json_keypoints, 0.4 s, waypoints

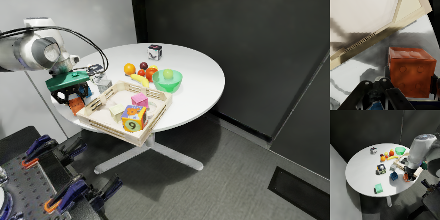R 373 251 33, -1 0 -100, -96 28 1, 48. Camera 207 -418 487, 56 51 -66, 66 -75 -2
{"arm": {"points": [374.1, 250.9, 153.0, 406.0, 241.5, 32.8, 340.6, 260.3, 33.2]}}

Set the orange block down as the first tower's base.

{"arm": {"points": [375.1, 251.6, 148.6, 424.6, 238.0, 28.3, 324.8, 266.6, 28.8]}}
